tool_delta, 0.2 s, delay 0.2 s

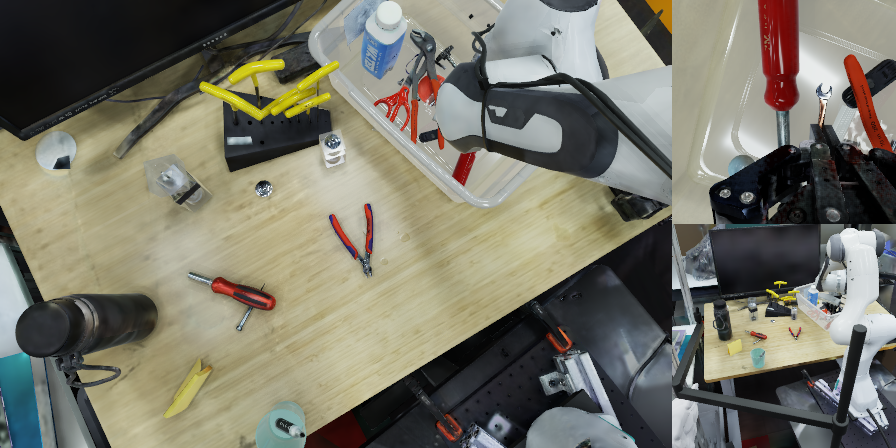R 236 722 306, 1 100 0, -89 1 45, 6. Camera 746, 0 99 16, 100 0 0

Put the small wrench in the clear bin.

R504502502499500500497
